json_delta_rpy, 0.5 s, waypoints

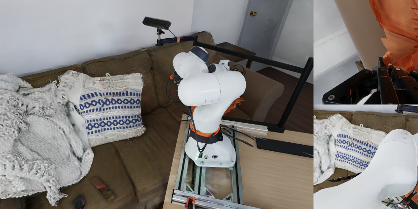R 810 -195 286, 71 -55 -44, -7 57 -82, 5. Camera -672 38 1041, 78 20 -59, 24 -97 0

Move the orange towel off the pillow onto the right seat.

{"arm": {"position": {"x": 2.9, "y": 2.5, "z": -88.3}, "rotation": {"roll": 8.2, "pitch": 7.3, "yaw": 4.1}, "grip": 0.00}}
